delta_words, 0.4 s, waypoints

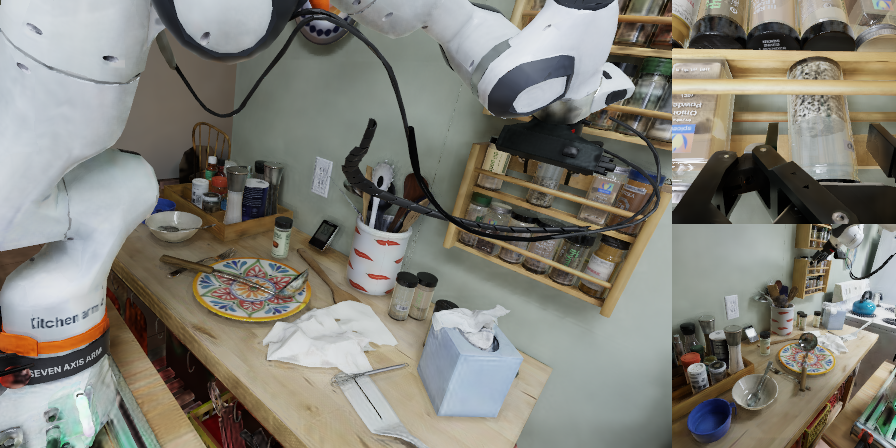R 425 111 713, 44 71 54, -77 -1 64, 70. Camera 508, 6 37 93, 98 -17 0

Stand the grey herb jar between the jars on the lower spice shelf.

R left 20 up 10 near 30 tipaway 1 tipright 1 open 7
